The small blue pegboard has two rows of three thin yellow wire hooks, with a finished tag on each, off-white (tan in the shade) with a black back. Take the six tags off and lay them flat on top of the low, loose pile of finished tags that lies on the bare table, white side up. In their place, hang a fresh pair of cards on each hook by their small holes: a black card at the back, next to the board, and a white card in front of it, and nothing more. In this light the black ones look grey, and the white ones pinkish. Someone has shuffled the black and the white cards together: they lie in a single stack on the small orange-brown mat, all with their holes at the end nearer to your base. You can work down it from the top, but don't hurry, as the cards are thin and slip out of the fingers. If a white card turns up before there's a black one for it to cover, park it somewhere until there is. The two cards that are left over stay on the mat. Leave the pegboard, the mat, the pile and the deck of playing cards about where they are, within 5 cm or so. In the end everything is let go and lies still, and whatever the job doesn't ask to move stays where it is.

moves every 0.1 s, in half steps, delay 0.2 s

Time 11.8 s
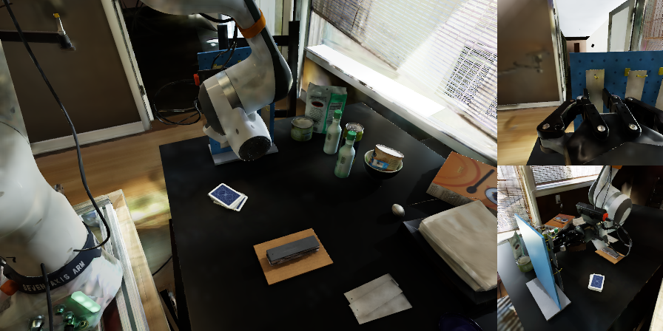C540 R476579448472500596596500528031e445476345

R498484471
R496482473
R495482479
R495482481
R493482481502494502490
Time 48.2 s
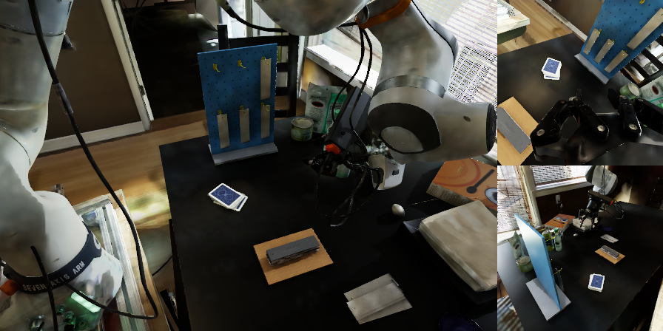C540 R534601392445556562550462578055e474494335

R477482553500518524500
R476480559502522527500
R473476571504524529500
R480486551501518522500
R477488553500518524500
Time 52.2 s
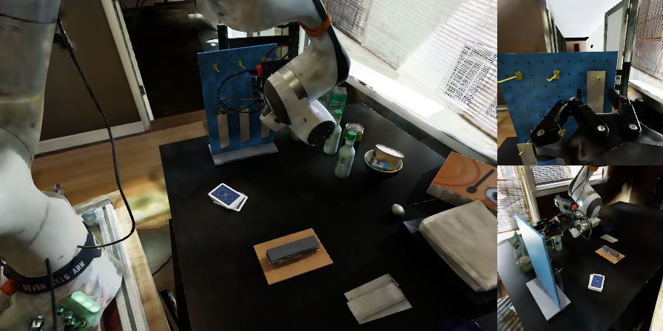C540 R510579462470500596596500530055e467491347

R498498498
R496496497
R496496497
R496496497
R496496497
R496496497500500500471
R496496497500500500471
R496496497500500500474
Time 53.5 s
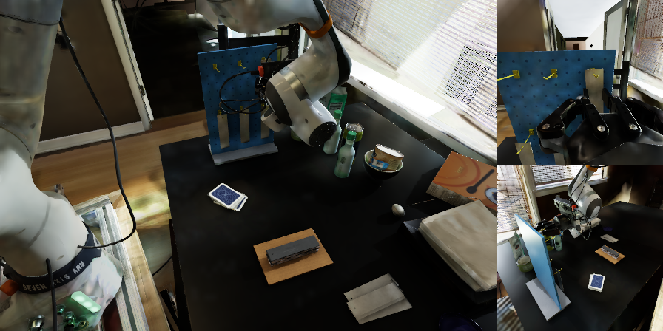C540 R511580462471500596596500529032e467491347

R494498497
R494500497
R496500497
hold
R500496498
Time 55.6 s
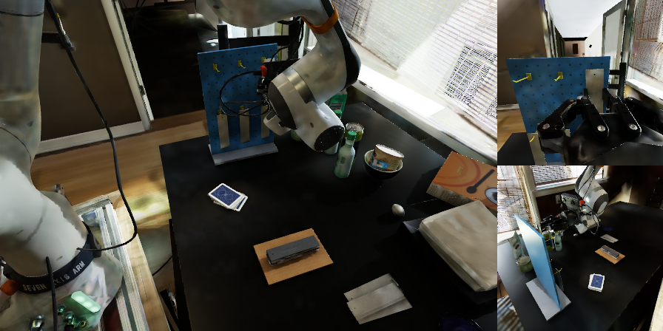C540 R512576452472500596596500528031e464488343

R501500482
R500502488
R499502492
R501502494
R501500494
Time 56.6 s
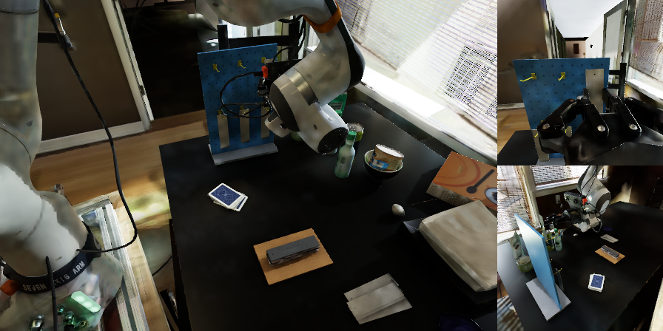C540 R513576449471500596596500529031e464487342

hold
hold
R504502501
R504502501
R504502501
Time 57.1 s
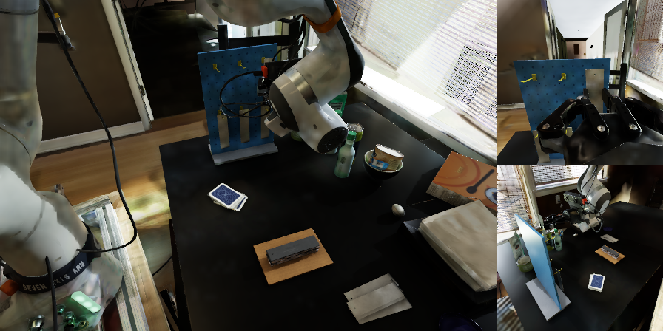C540 R512575449471499596596500529031e464487342

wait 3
R506502489500500500469
R510502477
R515508458497494493490
R519512442494488485490
R526516427490480476490
R529520420487476468490
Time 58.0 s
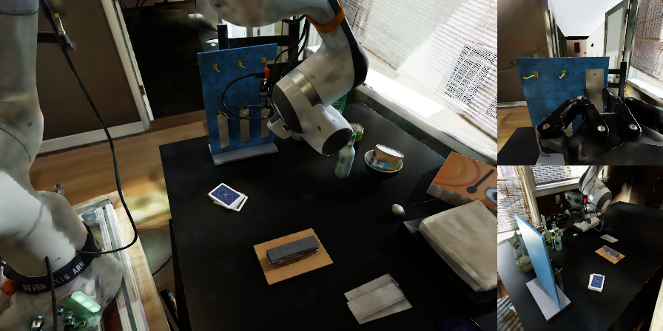C540 R514576446469502595595499531031e464487340

R532526416487472466490
R529530418488472464490
R522526435493476470490
R522530437494476473490
R523536433495476471490
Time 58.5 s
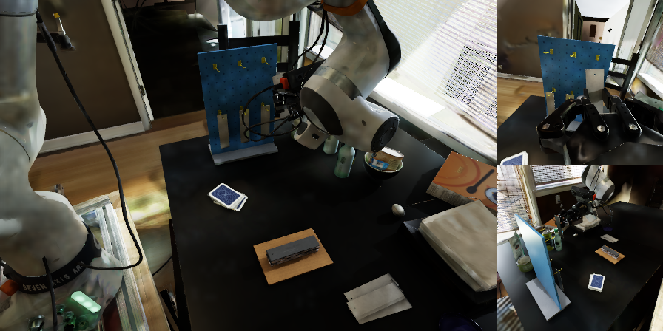C540 R519581430457519588588487546031e466487337

R522538435494476473490
R525538429496476473490
R528538427496476473490
R528540427496476473490
R528540425494474473490
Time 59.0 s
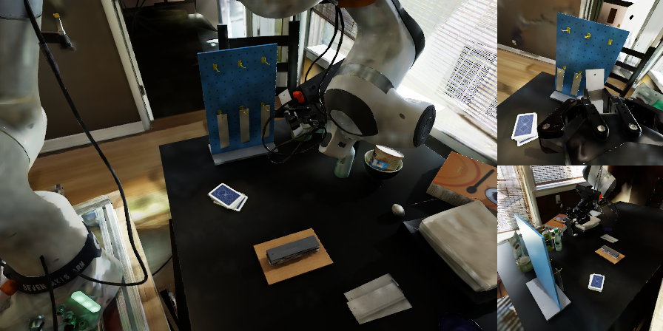C540 R524586416450534580578478558031e468488335

R528542423494474475490
R529542422494474475490
R529542422496474475490
R529544420496474475490
R529544420496472475490
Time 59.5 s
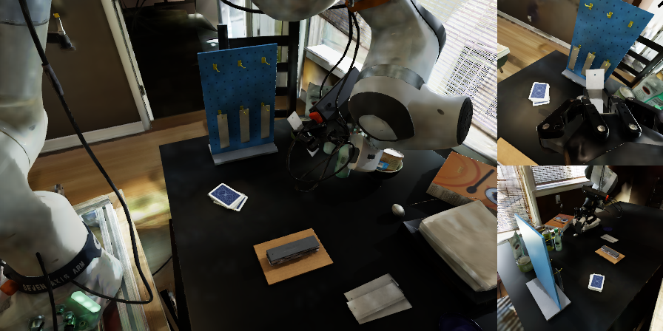C540 R530594401447549569566472570031e470490334

R519534444499478482490
R521534447497478481490
R522538441495478479490
R527544429494476475490
R523538447497480479490
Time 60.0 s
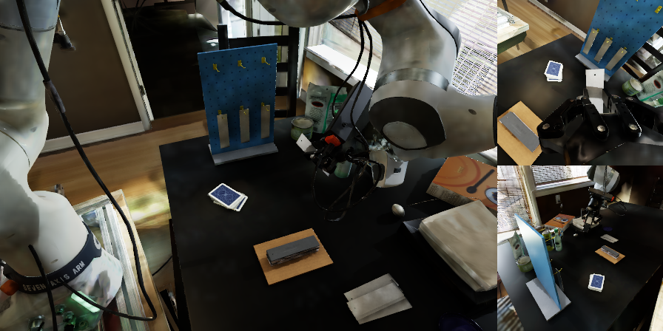C540 R534600387446560560553469579031e472492333

R525540443497480479490
R526546439496478477490
R532552428494476475490
R523540445497480481490
R523540443497478479490
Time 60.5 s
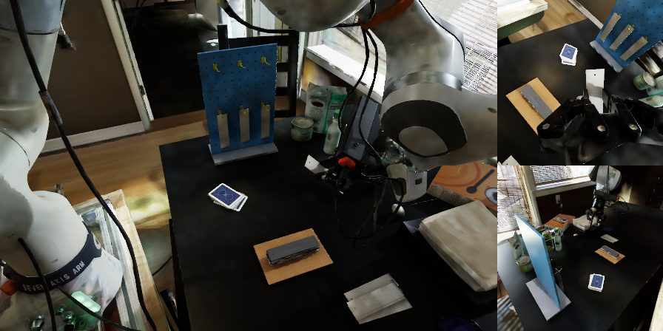C540 R539606375449570550540468586031e473493332

R526544437496476477490
R532550428492474474490
R522540449495480481490
R521542447495478481490
R522546441493476479490
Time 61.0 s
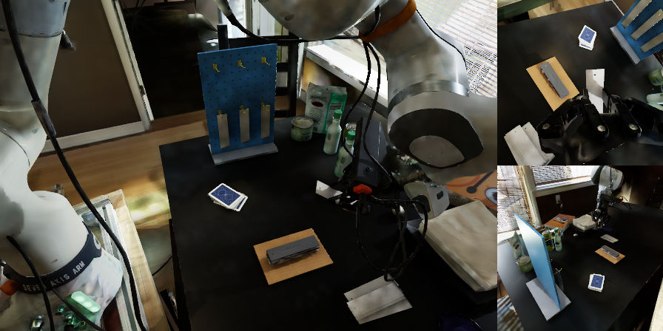C540 R544613362454579540526469591031e474494331

R525552431492474474490
R524556425492472472490
R520558422490470472490
R516554426490472474490
R516556428490470474490
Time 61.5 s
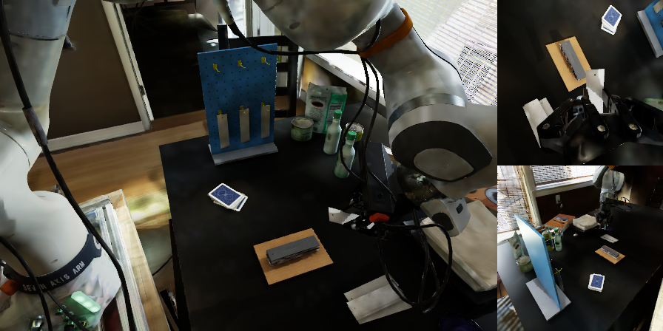C540 R550620349462588529512473596031e475495331

R516558426488470472490
R512552435490472476490
R510554435488470474490
R513558433486466472490
R506548446490470476490
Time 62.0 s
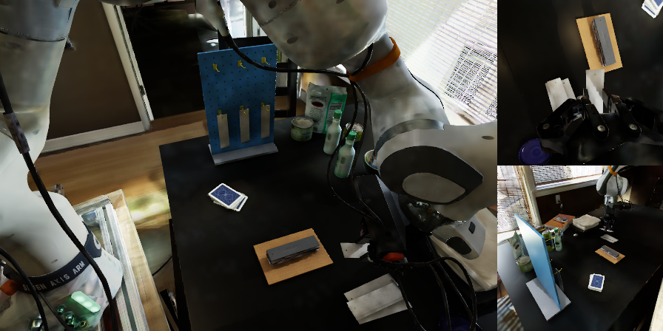C540 R556629335474595517495481598031e476495330

R504552448488468476490
R504554448486468473490
R501544458487472478490
R496546463489474482490
R495544469490476484490
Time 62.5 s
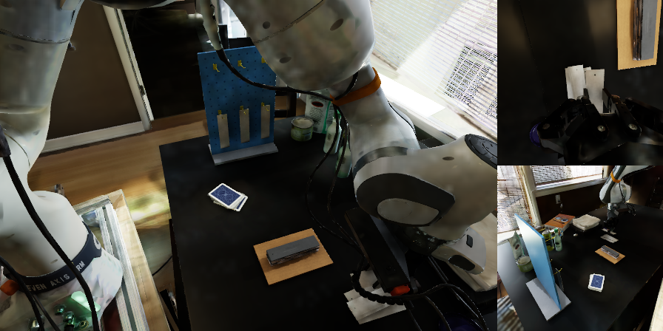C540 R561637325490599507478491597031e476496330

R494542473490478486490
R491540480493484491490
R490538488495486495490
R489534494496488499490
R490532498498490500490
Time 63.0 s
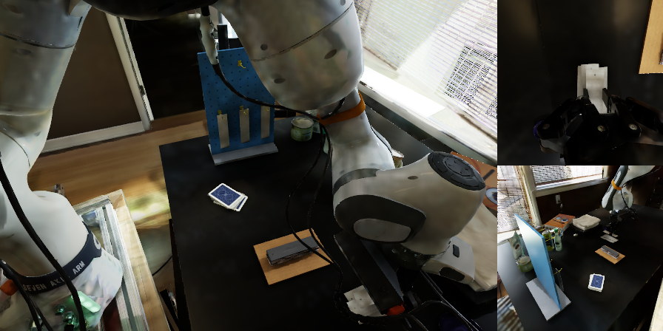C540 R562644320499600501470499595031e478498331

R492526499498490500490
R494526499500492500490
R494526499500492500490
R494526499500492500490
R496522499500492500490
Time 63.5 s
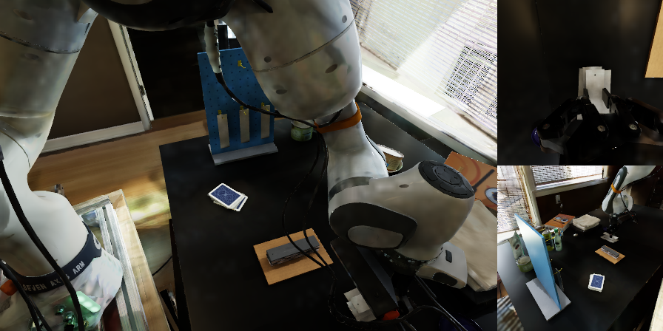C540 R561648320499600500469500595031e479500331

R498518500500492500490
R498514500500492500490
R500512500500492500490
R500510500500492500490
R498510500500492500490
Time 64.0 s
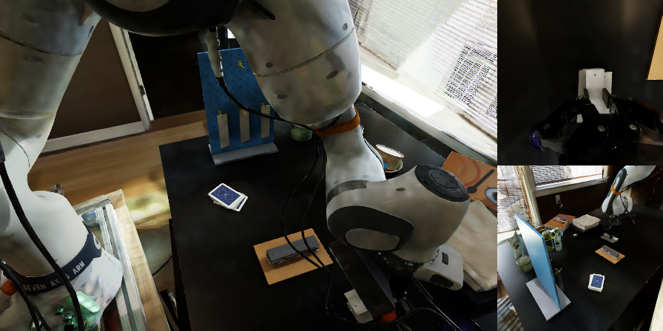C540 R561649320499600500469500595031e480501331

R498510500500494500490
R500508500
R500504502
hold
hold
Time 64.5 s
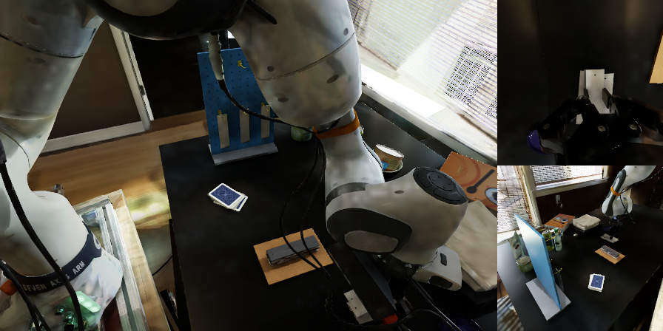C540 R560651320499600499465500594031e480502331

hold
hold
hold
hold
hold
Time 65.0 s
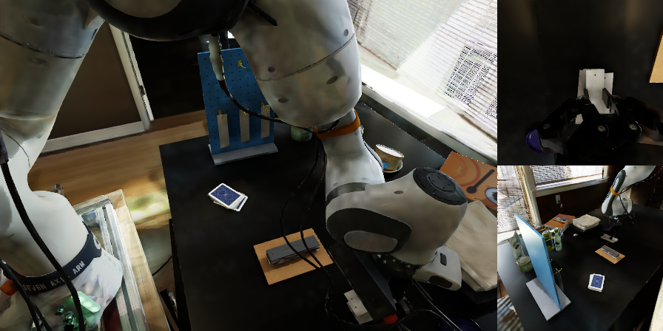C540 R561651320499600500465500594031e481502332

hold
R498498498500500500514
R498498498500500500513
R498494498500500500513
R498492498500500500507
R498476500
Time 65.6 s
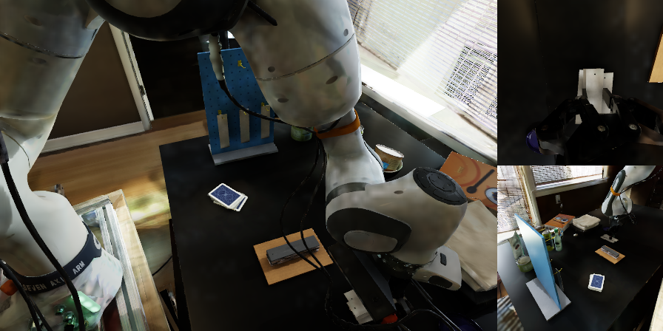C540 R561651320499600500465500594040e481502332

R498460502
R490448513505504507511
R476442523508510515511
R460440538514520527509
R454442549517528535500
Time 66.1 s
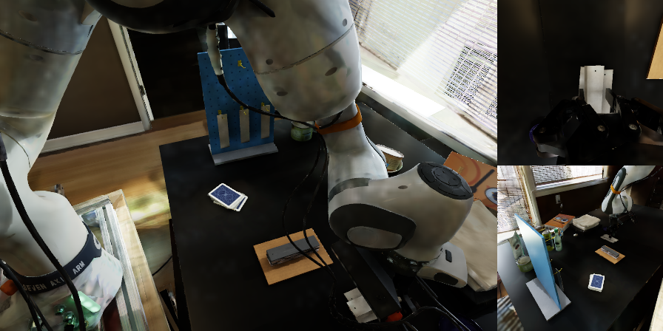C540 R562647320499600500466500594050e479500332

R446446560518534539500
R443452568518536541500
R440458573516534539500
R437462579516534539500
R447470565511528530500
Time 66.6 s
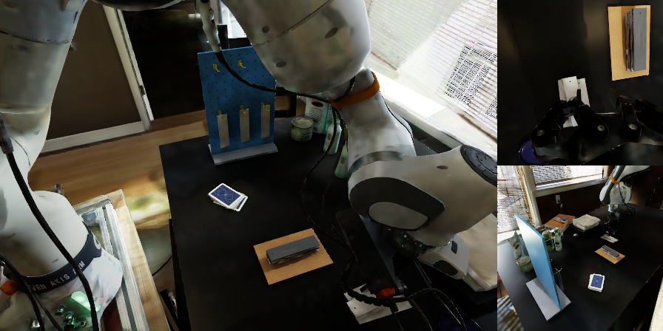C540 R553639330480597513482483597055e477497331

R447470565511526530500
R443470566511526532500
R448470563511526530500
R445468566511526530500
R442468570511526530500
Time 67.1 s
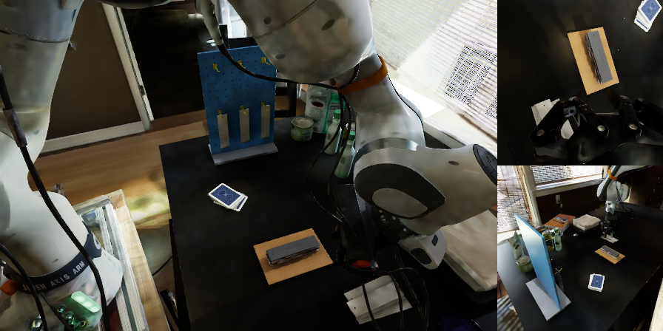C540 R543635343465590526501473596055e476496332

R443468568509526530500
R438466569509526530500
R434466571511526532500
R430466570511526532500
R428468570511526532500
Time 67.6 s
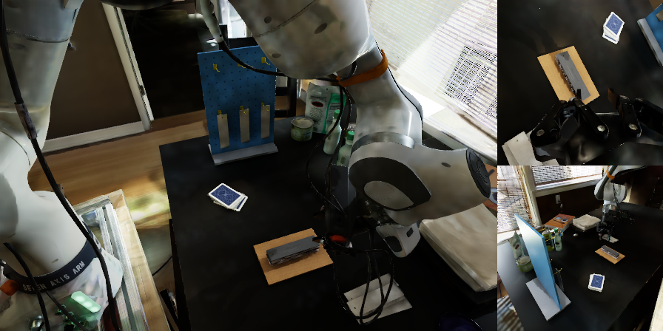C540 R535632357455581538518466592055e476496332

R426466569509526532500
R426466569509526532500
R426464571509526532500
R426464573509524534500
R426462571511524534500
